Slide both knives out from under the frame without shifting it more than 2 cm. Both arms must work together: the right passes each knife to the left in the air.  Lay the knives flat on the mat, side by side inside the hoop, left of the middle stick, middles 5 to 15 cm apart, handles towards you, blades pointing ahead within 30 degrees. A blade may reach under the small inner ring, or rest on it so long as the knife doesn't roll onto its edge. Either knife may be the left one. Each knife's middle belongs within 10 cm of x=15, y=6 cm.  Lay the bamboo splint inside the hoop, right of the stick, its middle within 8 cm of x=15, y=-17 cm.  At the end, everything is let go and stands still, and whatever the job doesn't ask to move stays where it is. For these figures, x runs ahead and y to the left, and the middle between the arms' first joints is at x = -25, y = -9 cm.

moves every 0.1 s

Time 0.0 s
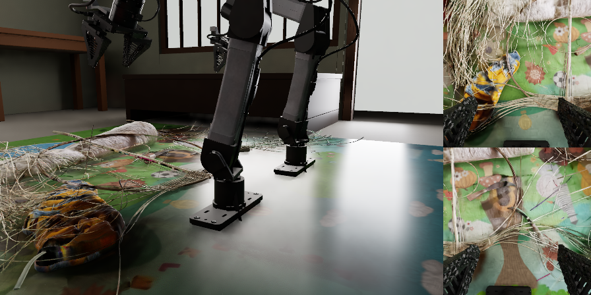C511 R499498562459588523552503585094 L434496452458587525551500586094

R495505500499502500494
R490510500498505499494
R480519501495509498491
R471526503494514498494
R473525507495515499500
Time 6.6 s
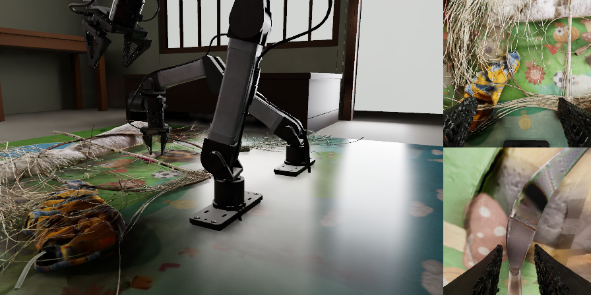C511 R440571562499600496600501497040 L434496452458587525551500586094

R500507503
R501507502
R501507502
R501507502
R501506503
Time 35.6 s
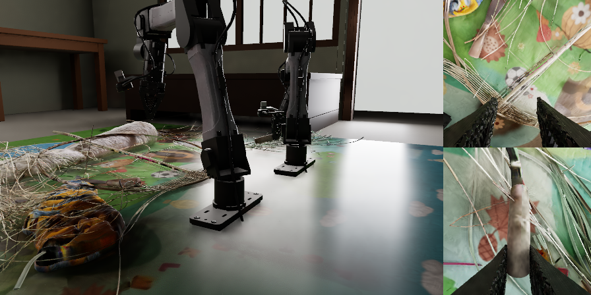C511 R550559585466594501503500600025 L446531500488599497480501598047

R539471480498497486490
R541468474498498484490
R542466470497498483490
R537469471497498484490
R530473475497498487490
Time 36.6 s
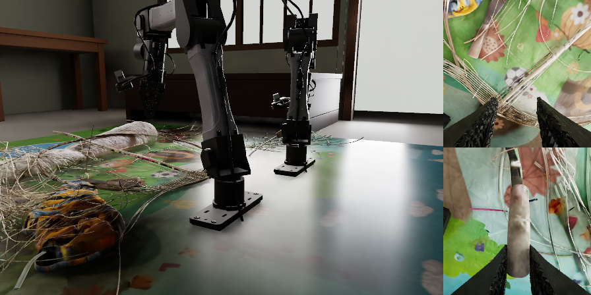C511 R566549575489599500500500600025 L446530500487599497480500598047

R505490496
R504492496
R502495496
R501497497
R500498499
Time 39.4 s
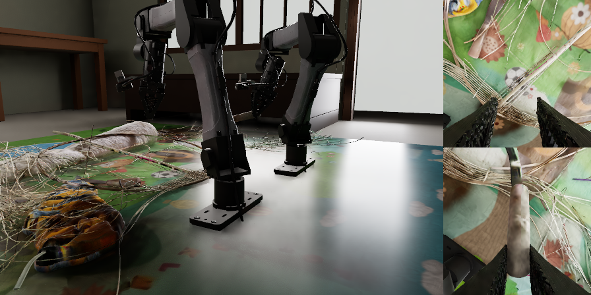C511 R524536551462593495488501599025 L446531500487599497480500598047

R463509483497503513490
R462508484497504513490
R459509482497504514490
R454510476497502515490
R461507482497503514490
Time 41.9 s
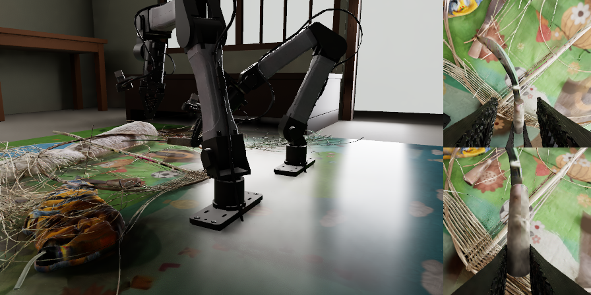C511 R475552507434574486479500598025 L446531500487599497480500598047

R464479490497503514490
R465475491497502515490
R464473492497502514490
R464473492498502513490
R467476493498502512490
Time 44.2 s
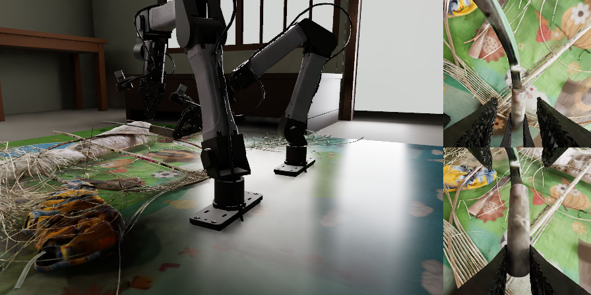C511 R463545504425564486481500598025 L446531500487599497480501598047

L500512502500500499500
L500516503500500498495
L499515504501500499495
L500513506
L500513506
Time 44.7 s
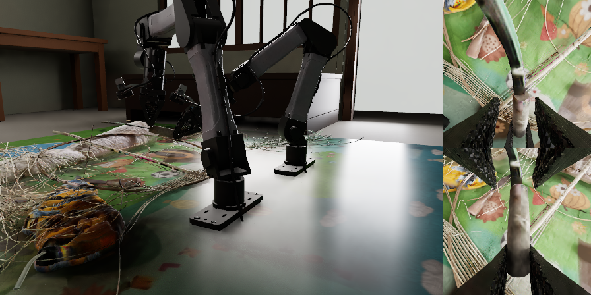C511 R463545504425564486481500598025 L447536499489599495480503598043

L500511506502501499500
L500508506
L500508505
L501509505
L502509504
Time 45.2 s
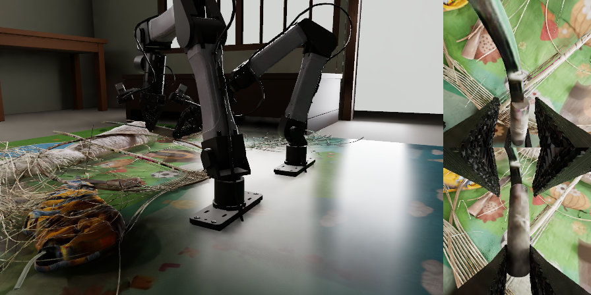C511 R463545504425564486481500598025 L447539500489599495481502598043

L502506504
L501503505
L501502504502500499460
L501501504502500499460
L501501502501500498478
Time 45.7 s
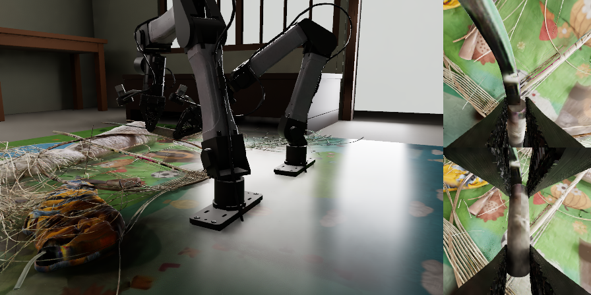C511 R463545503425565486481500598025 L446540500488599496481501598022

L502501502501500498479
L502501502501500499479
L502501502
L501501502
hold
hold
R500500500500500500514
R500500500500500500514
R500500500500500500512
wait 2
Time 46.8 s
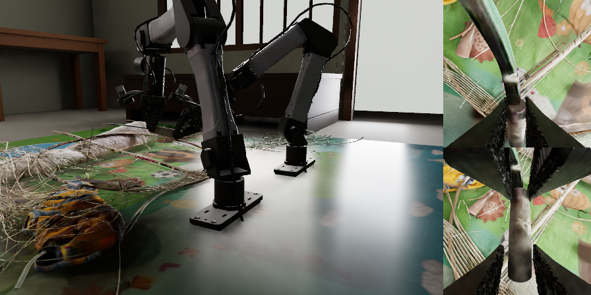C511 R463545503425565486481500598037 L447540501490599498481500598022

hold
R504502501500500500510
R508502502500500500510
R522503506500501500506 L499501498499501500490
R536504509500501499500 L498502498499502500490
R546506517499505496500 L496504495499507499490
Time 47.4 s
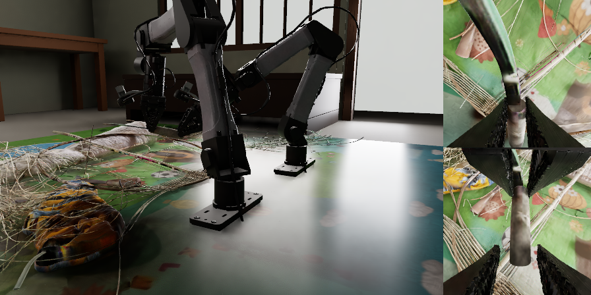C511 R467542504423562486482500598046 L447540501490599498482501598022

R548508523499509492500 L495506493499511499490
R541513524499510490500 L495507493499512498490
R541517527498513487500 L492506492500514498490
R543519531496516484500 L491506492501517497490
R541518530496516485500 L492506492501517497490
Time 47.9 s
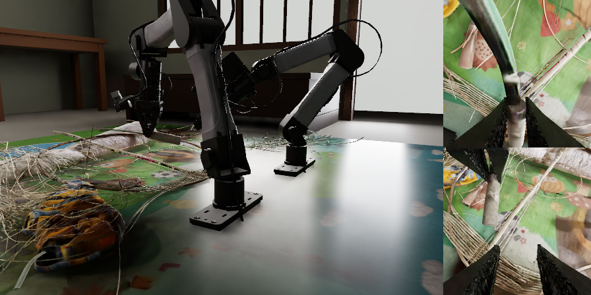C511 R479539514424565495495502600046 L445544498492600496496504600022

R542514531496517485500 L493506491502519497490
R541509531496518485500 L493505492502521497490
R537505529496517487500 L493504493502520497490
R537500529496517488500 L492502493503520498490
R538500529495517488500 L492503493503521497490
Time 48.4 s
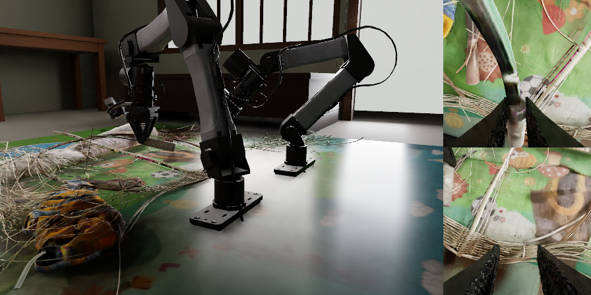C511 R491539526434574509517504598046 L442548494495600496518505598022

R536500525495516489500 L493503492502520497490
R537500523494515489500 L492503493503520497490
R539500522494515488500 L493505492502521497490
R536500520494514489500 L494506493502520497490
R536499518494512489500 L494507493502519496490
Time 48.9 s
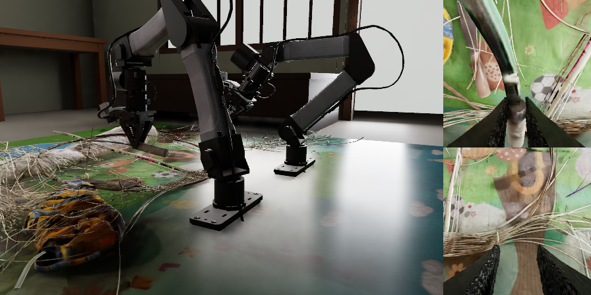C511 R503536540446581523543503590046 L439550490498600497540504592022

R537500518493511489500 L494510494502519496490
R534501516493510490500 L495511494501517496490
R533500515493510490500 L497517495500514495490
R532502513492509489500 L498522497499511494490
R529502513492509490500 L499522498500508494490
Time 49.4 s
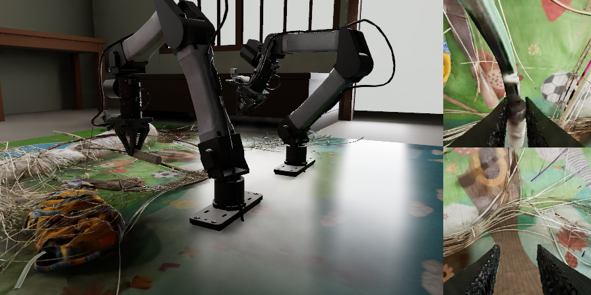C511 R516532552460586532563500578046 L437556488502600495555503584022

R530502513491510492500 L500525500499506494490
R532503514490511492500 L501526501499503494490
R528503511491509494500 L501522503500502494490
R528506510489510495500 L503520506500501495490
R529509510488511496500 L505517509500501495490
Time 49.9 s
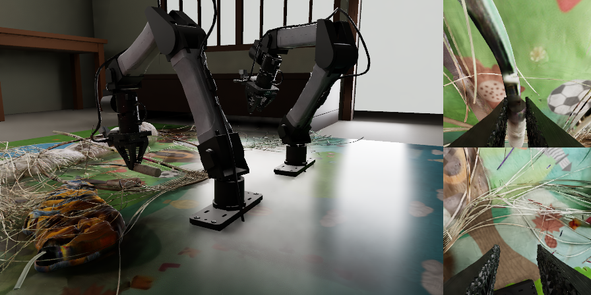C511 R528532562476592532578498563046 L437565488507599491557503582022

R525509507489510498500 L505512509501500496490
R525510507489510499500 L507509513501500497490
R526511508488512500500 L508505517
R522509506489510501500 L509502518
R522510508488511501500 L508502518
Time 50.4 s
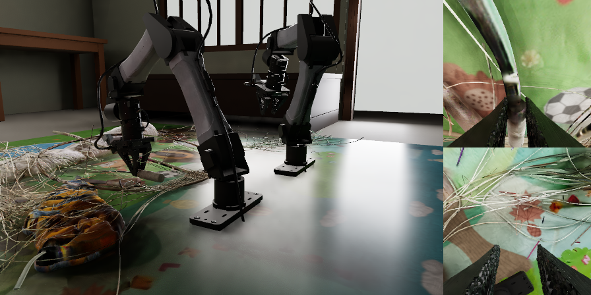C511 R540535570486595528589499546046 L439569490510599490559503581022

R523510509488513502500 L505502516502499498490
R520509508489511502500 L503501514502498498490
R522511508488513502496 L502501512502498498490
R524510510489514502500 L502500510503499499490
R521509509490513502500 L503500510503499499490
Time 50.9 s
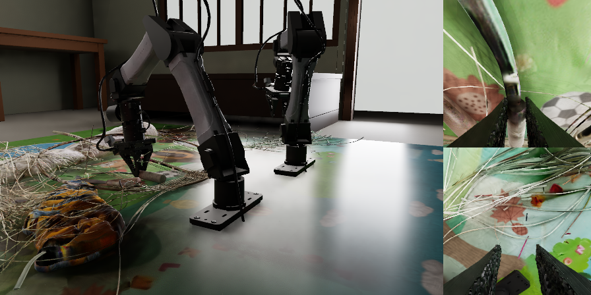C511 R551538578492598521596502528043 L439571491510599489558503581022

R523511509489515501500 L503500510
R526511511489517501500 L503500510
R523509509490516501500 L503500510
R527511509488518500500 L503500510
R528511510488519500500 L502500510
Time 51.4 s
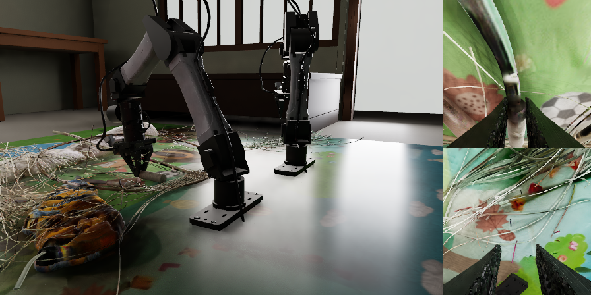C511 R560540586495599515599503510043 L440571492511599490558502582022

R526510508489517500500 L502500508
R528513506487519499500 L500500505
R529514505486520499500
R524512503488517500500
R526521495488515500500
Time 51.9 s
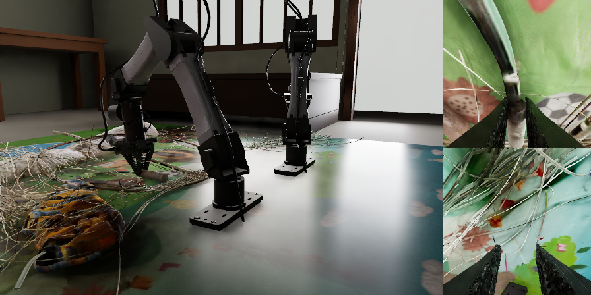C511 R572543596500600509599501489043 L440571494511599492557500582022

R525526489488513501500
R522524489489510501500
R519525490492507501500
R515523490495504501500
R513523489496503501500
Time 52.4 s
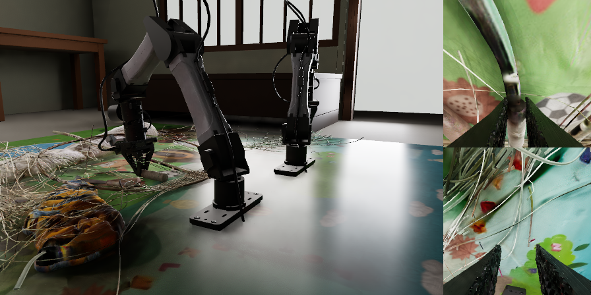C511 R580549595501600504598500479043 L440571494512599492557500582022

R511527485494502502500
R507528483493500502500
R504525483492499502500
R503523484493499502500
R503522484493500503500
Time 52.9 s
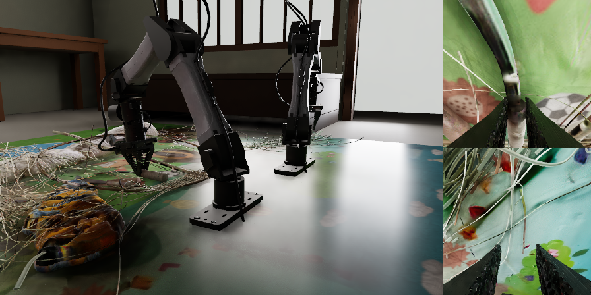C511 R583553595502600504597499478043 L440571494512599492557500582022

R503523482493500503500
R503524482492500503500
R501523482492499503500
R499520483492499503500
R498517483493499503500
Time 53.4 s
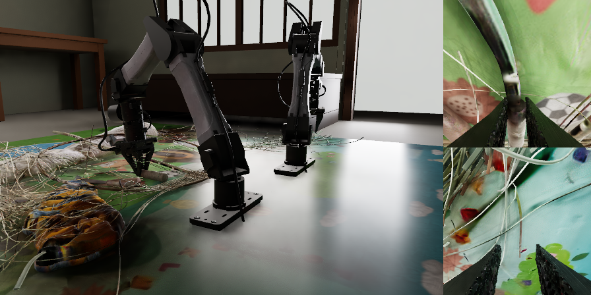C511 R585556595502600505597499478043 L440571494512599492557500582022

R498516483493500503500
R497516482492500503500
R497515482492500503500
R497512485493500503500
R497507489495500502500
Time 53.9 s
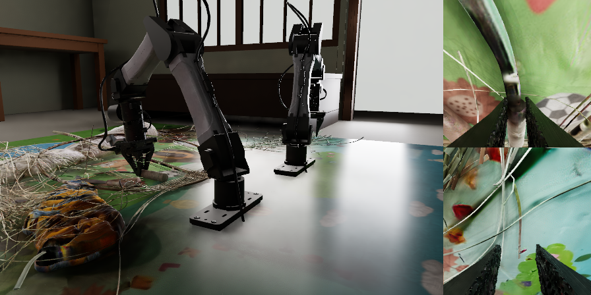C511 R585559593501600501598500478043 L440571494512599492557500582022

R498503492497500502500
R498501494
R498500495
R497500496
R497500497
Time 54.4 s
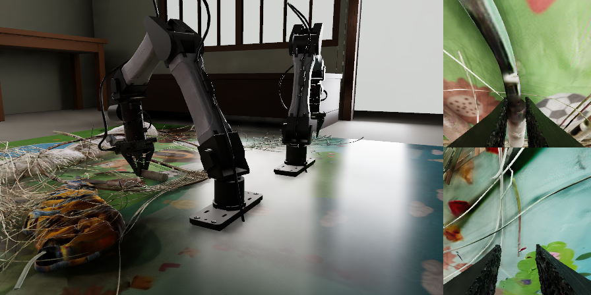C511 R585560591500600499598500478043 L440571494512599492557500582022

R498500498
hold
hold
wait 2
R500506500500500500492 L501500500500500500509
R500512499500500500492
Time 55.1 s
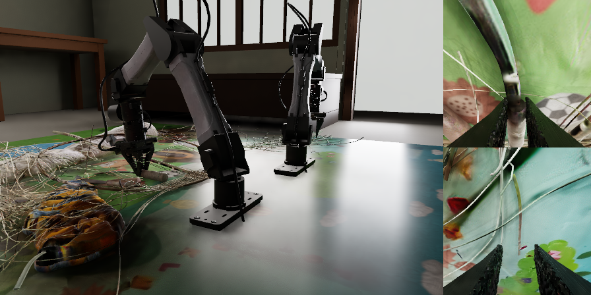C511 R584560590499600497598500478038 L440571494512599492557500582022

R502522499501500500491 L500499500500500500514
R504528502502499499495 L500499500500500500514
R506526507504499498495 L501491499501500502509
R507520512505500498500 L501483499503500504500
R507513515506500498500 L501469497505499508500
